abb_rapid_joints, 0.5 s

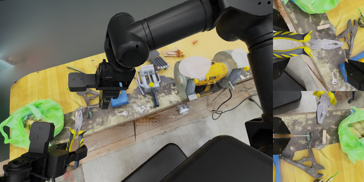R joints 65 -156 -70 -100 -118 55 -9, 435 32 107, 13 30 -94, 92 -40 0, 8. L joints -97 77 -85 -129 130 71 38, 345 199 105, 26 -23 -94, -67 -75 0, 59. Camera 167 49 701, 36 -25 -90, -57 -82 0
T_ROB_R: MoveAbsJ [65.4,-155.9,-70.5,-99.5,-118.1,55.1,-8.7], vmax, fine, tool0;
T_ROB_R: g_MoveTo 8.3;
T_ROB_L: MoveAbsJ [-96.7,76.6,-85.0,-129.3,130.5,70.6,37.9], vmax, fine, tool0;
T_ROB_L: g_MoveTo 58.8;

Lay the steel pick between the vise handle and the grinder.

T_ROB_R: MoveAbsJ [64.3,-154.5,-71.3,-100.7,-118.7,55.1,-8.7], vmax, fine, tool0;
T_ROB_R: g_MoveTo 0.0;
T_ROB_L: MoveAbsJ [-95.9,75.1,-85.9,-129.0,130.4,69.1,39.2], vmax, fine, tool0;
T_ROB_L: g_MoveTo 38.3;
